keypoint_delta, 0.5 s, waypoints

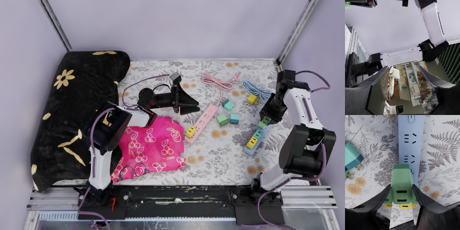R 388 838 472, 13 97 21, 79 3 -62, 27. L 81 719 471, 98 -18 0, -18 -98 -7, 43. Camera 964, -1 86 51, 100 1 0

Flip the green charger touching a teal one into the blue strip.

R507527504510503480486501496 L500499499500497502500507502
